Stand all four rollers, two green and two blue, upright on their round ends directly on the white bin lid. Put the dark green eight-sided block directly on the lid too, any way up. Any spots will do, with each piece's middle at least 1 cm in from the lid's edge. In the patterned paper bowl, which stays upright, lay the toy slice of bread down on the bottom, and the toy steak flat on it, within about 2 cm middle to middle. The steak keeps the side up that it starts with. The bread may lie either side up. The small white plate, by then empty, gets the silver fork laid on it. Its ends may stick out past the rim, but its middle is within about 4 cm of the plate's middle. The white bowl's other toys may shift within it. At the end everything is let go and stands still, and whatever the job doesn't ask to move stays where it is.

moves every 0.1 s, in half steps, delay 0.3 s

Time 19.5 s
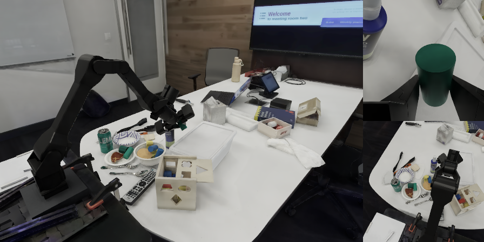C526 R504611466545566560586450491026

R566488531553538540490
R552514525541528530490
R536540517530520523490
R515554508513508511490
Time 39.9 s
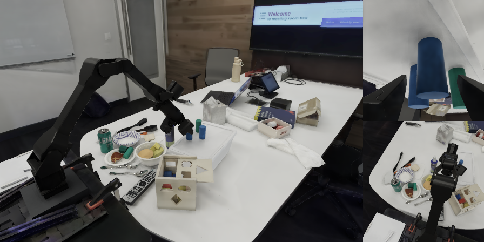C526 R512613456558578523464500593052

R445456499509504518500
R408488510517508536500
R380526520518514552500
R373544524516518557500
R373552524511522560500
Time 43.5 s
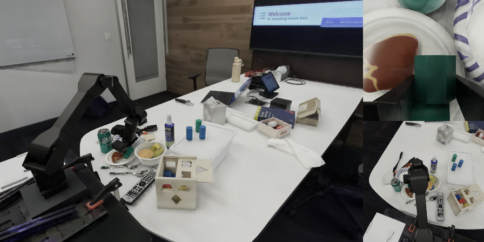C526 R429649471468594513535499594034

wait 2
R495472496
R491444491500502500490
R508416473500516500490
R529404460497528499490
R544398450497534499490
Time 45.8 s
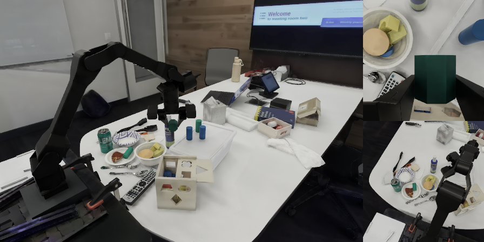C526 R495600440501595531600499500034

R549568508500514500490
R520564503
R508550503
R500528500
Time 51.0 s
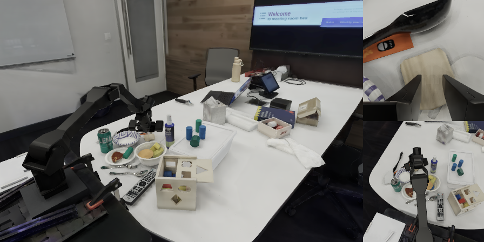C526 R455646510504585552600500491021

R515508499495540503500
R520508496497562504500
R527506495499574503500
R524508494501562502500
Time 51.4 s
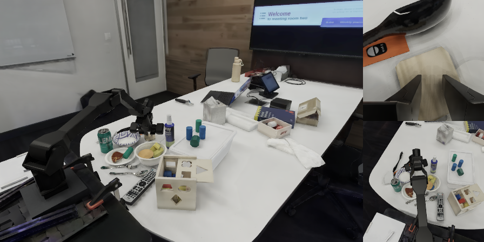C526 R456650512508585552599500484021

R518506495503544501500
R507494492500506500500
R499478489498480501500
R497482486497464499500
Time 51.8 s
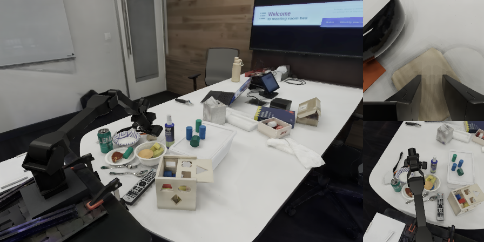C526 R460650512529585544583500444021

R497482490501460497500
R497492495502474499540
R497498499500492500540
R498500501500502500540
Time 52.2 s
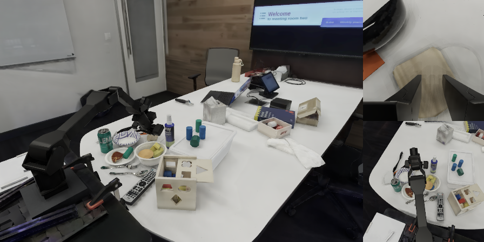C526 R460648510523586546589500455021

R498498501500500500529
R500500500500500500516
hold
hold
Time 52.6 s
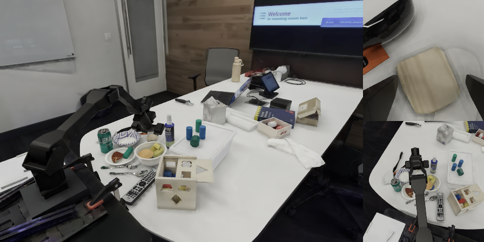C526 R460647510520585548592500461076

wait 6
R497500508500482500500
R492500515497464499500
R491514518497462499493
R492530515499470498493
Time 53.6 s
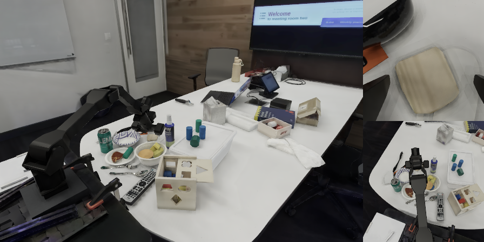C526 R460647510519585548593500463086

R496534509500486500500
R499530503
R500514500
R500506500
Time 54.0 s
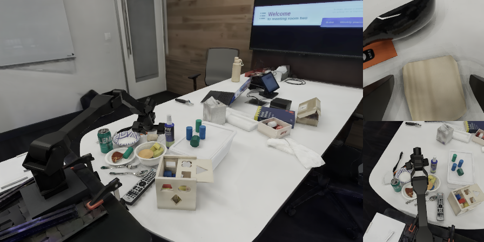C526 R458650513508586551599500484079

R498506496498500501464
R501504497500500500465
R498506496498500501479
R498508496498500501486
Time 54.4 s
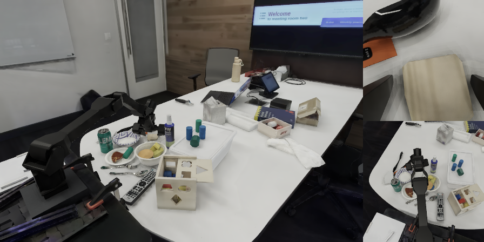C526 R459652513508585552599500485080

R497504499500500500487
R498504496500500500487
R499504498
R497504499
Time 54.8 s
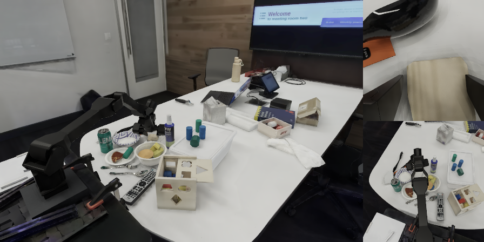C526 R459652513508585552599500485059

hold
hold
hold
R498472496
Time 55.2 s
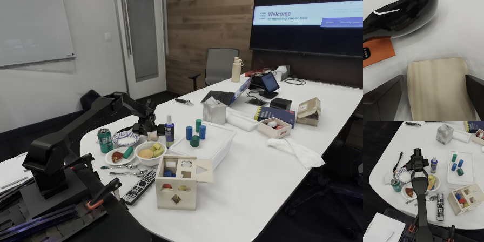C526 R459652513508585552599500485059

R495444494498502501490
R470416486495514503490
R450392486493524504490
R416412474491528505490
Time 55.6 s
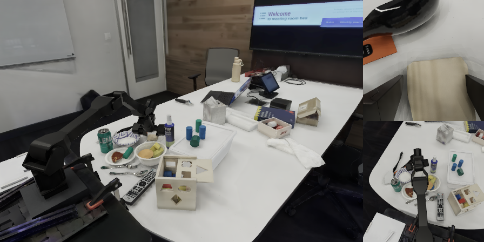C526 R458651512507586550599500485058

R397440464491526505490
R391492460493526504490
R394524466496526500490
R430554478497520499490
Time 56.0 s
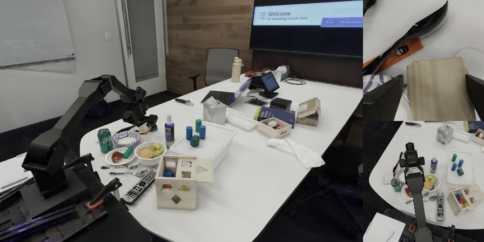C526 R446634507512590543595502470058

R464566492499512498490
R490558503
R500548504
R500518509
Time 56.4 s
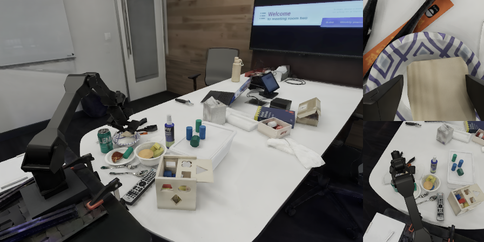C526 R428641500518591536590500456058

R503498510
R502488508
R501490506
R503492505
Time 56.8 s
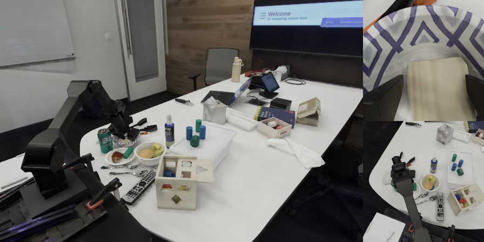C526 R427651500519592535589499455058

R502490508
R501494506
R500494504
hold
hold
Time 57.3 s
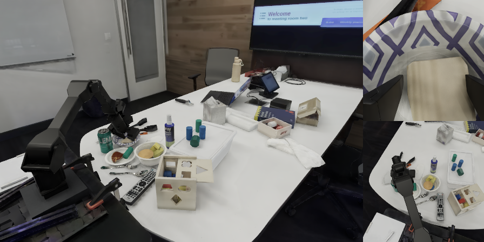C526 R427650500519591536589499455058

hold
hold
R500500500500500500516
R497500499500500500516
R499500498500500500513
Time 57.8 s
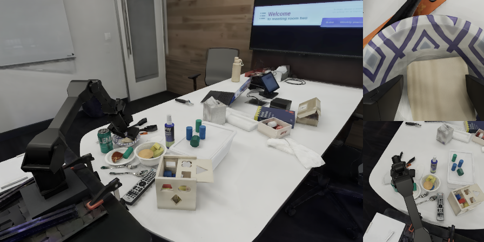C526 R427649501519591537589499455058

R499502498
hold
hold
hold
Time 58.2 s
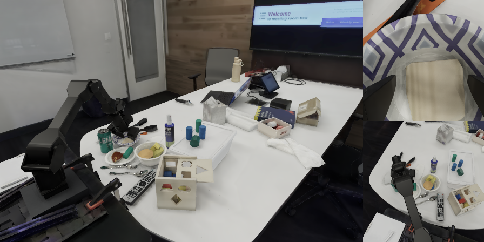C526 R427649501519591537589499455073

R500470496
R497442490
R494412476500496500500
R490398460498492501500
R489392445498490501500
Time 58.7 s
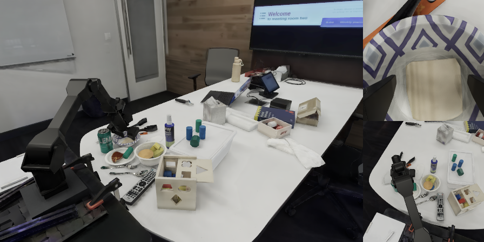C526 R427646500519591537589499455073

R488390439498488501500
R486412417498486501500
R485430399498486501500
R480472381498486501495
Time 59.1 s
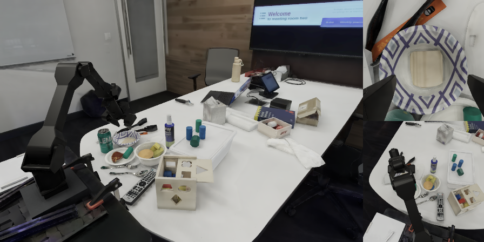C526 R426625493517591537591499459073

R479498378498486501495
R481548390498486501500
R484582409500486500500
R488604434500488500500
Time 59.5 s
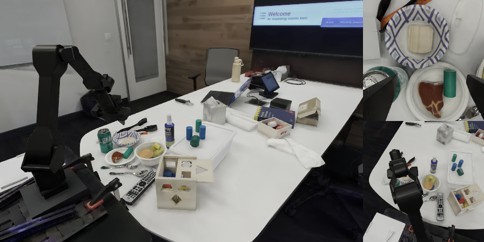C526 R423612472513592538595499468068

R492606455500490500500
R497582481500494500500
R501560502
R502528508
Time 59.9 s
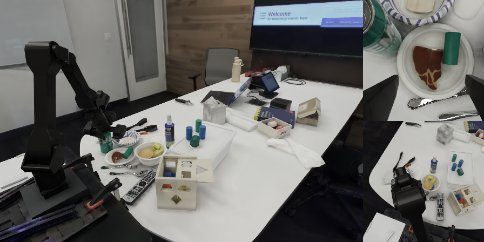C526 R420628455510592539597500477068

R502510504
hold
hold
hold
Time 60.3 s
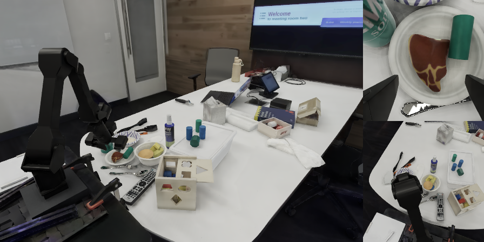C526 R420638454509591539598499479068

R502524508495498503500
R505550513488498504500
R506558520492498502500
R506554520
R503540514
R504528512
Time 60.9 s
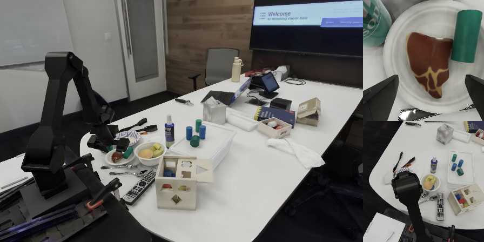C526 R421644456507593535598500479068

R503514505
R501504502
R499502498497500499473
R499502498497500499473
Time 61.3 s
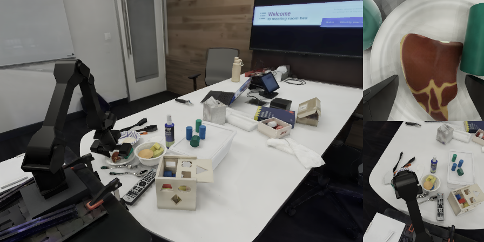C526 R421651459507593535598500479068

R500500500500500500487
R500500500500500500491
R500500500498500501491
R500500500500500500491
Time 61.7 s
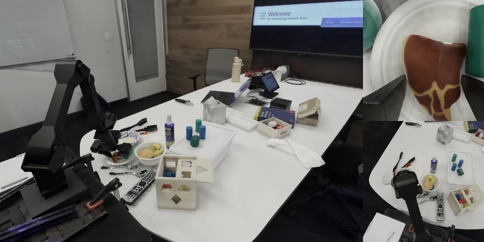C526 R421651459507593535598500480052

hold
hold
hold
hold
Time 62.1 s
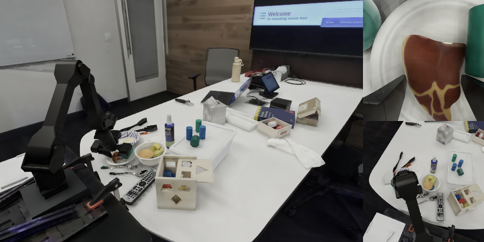C526 R421651459507593535598500480052

R485478506
R469456510500504500490
R494424519500516500490
R531404524501528502490
R557394535501536502490
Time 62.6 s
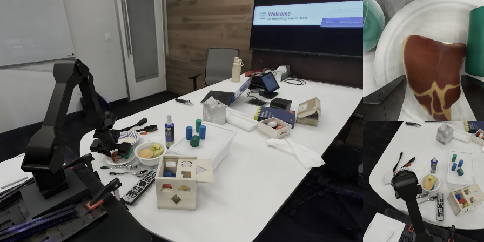C526 R419649459507594534598500480052

R561398543501536502490
R556418572500534500490
R548440595502530499490
R520486607503524501490
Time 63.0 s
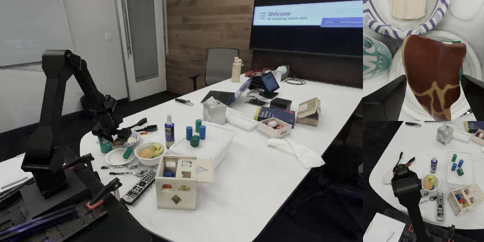C526 R425631465513594532592500462052

R499524609503520501490
R477564594503516501490
R463582576503512501490
R471588547502506499490
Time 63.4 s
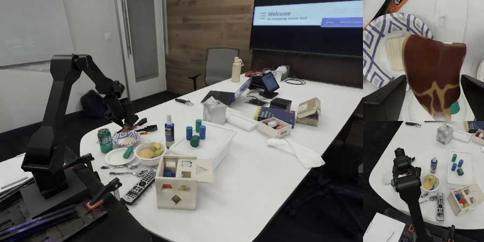C526 R432624484520593530583500444052

R484582529
R496566514
R501552506
R501524502
